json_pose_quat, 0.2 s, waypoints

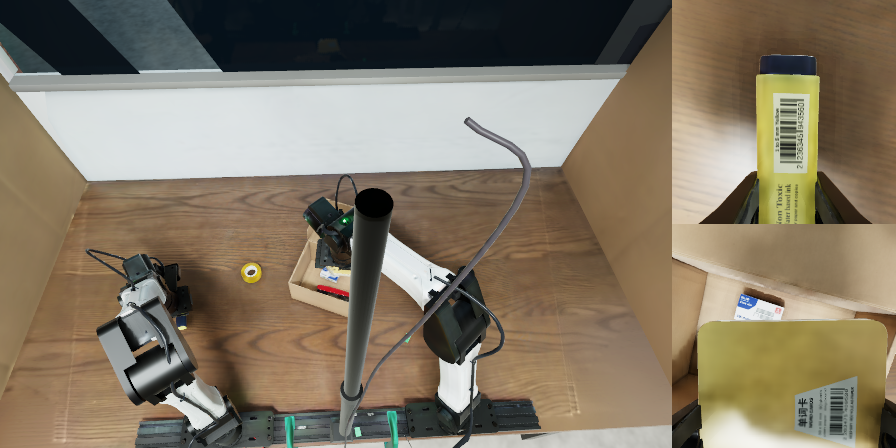R 339 -21 167, 27 -3 -96, -14 -99 -1, 79. L 291 399 46, 28 2 -96, 21 -98 4, 25. Camera -119 28 1008, 56 -4 -83, -5 -100 1
{"right": {"position": [0.339, -0.021, 0.167], "rotation": [0.005, 0.988, -0.069, 0.139], "gripper": 0.079}, "left": {"position": [0.291, 0.399, 0.046], "rotation": [0.005, 0.984, 0.107, 0.144], "gripper": 0.025}}

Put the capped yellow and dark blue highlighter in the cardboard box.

{"right": {"position": [0.352, 0.003, 0.130], "rotation": [0.032, 0.970, -0.176, 0.163], "gripper": 0.063}, "left": {"position": [0.300, 0.408, 0.079], "rotation": [-0.015, 0.979, 0.104, 0.173], "gripper": 0.007}}
